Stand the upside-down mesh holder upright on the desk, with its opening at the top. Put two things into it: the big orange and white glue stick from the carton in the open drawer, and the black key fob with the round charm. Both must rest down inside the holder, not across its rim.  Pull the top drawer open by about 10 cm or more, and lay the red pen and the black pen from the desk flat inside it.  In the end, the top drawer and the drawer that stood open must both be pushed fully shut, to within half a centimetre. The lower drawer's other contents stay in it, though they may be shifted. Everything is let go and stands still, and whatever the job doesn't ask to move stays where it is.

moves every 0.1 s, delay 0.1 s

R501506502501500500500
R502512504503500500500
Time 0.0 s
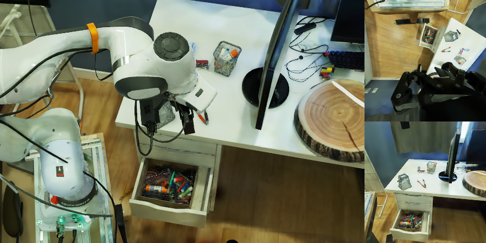C556 R505755421511597519487482597088e379694388

R504526508506500501500
R506537513509500501500
R506536512509500501500
R506539513510500501500
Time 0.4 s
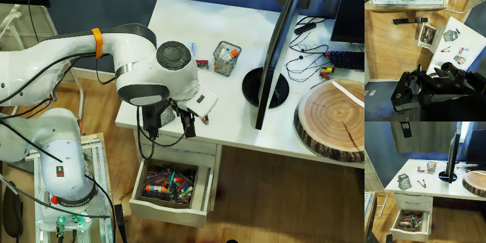C556 R506763423511597524488478597088e381693388

R507540514510500501500
R508543516511500501500
R506534513509499501500
R506536513510499501500
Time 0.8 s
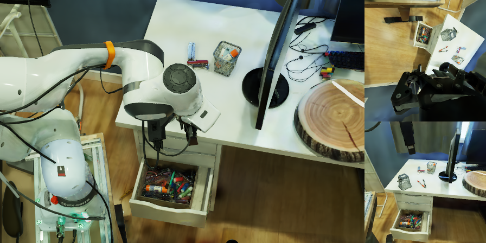C556 R508774427510595531489471595088e385691387

R507537514510500500500
R508542516512500500500
R506535512509500501500
R507536512509500501500
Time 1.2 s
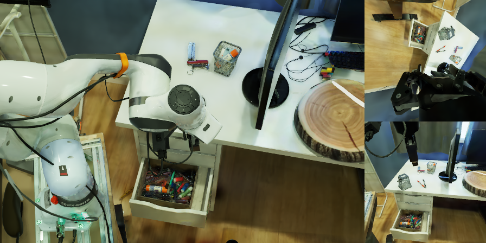C556 R509785430509592539489462592088e391688385

R508537513509500501500
R509542515511500501500
R508535511508500501500
R508538510508500501500
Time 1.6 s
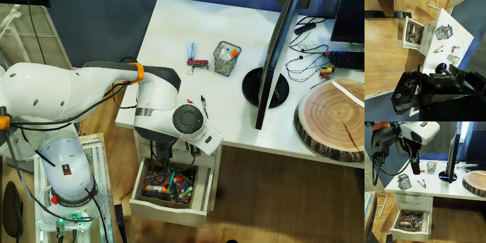C556 R511796434508588547490453588088e401685384

R510539511508500500500
R511543513510500500500
R509537508507500500500
R510539507506500501500
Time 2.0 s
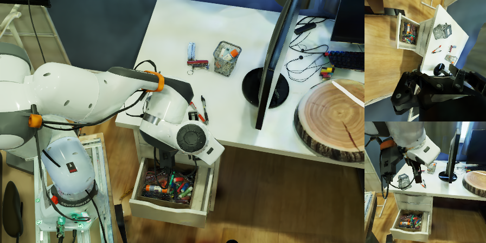C556 R512807438507583556491445583088e414683385

R514540509507501500500
R517543512509501500500
R516536507506500500500
R515539508506499500500
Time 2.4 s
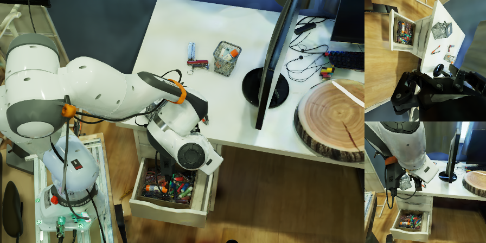C556 R513818442507578562493438578088e429682392

R514540511507499500500
R513544514509500500500
R512536510507499500500
R509539510507499501500
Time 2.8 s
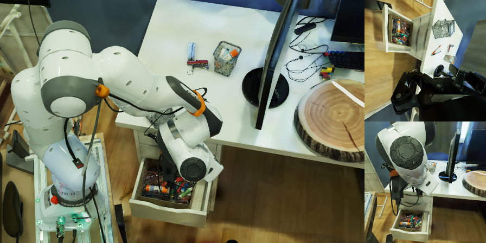C556 R513829445507573568494432573088e443684404

R506540512508500500500
R503543514510500500500
R502535510508500500500
R499537511508500500500
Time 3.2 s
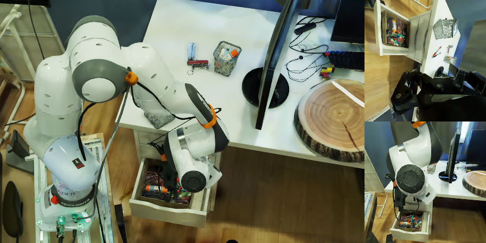C556 R512841449505567574495426567088e457692417

R497538513509501500500
R494540517511501500500
R496534513509501500500
R495537512509501500500
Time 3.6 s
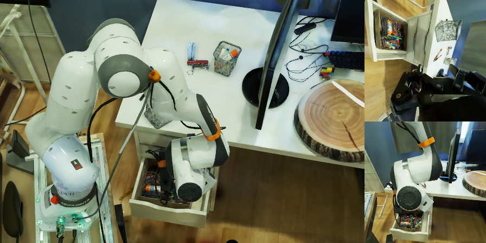C556 R509850453505562578496422562088e466699424

R495538514510501500500
R493541516511501500500
R495535513509501499500e536540504
R494537513509502500500e536545503
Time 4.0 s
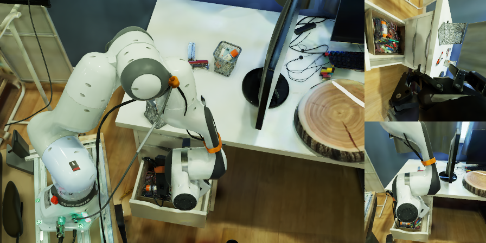C556 R505860457504556583497417556088e476710429

R494538514510502500500
R493540516512502500500
R496534513510502499500
R495537514510502499500
